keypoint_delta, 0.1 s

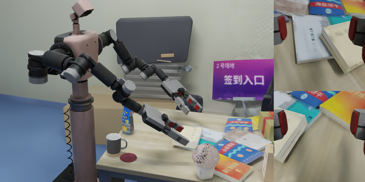R 247 798 1502, 81 57 11, 6 11 -99, 106. L 352 792 1819, 55 47 -69, -74 -10 -66, 106. Camera 931, 0 34 94, 100 0 0

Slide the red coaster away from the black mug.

R500502473517506468480508477 L500500500
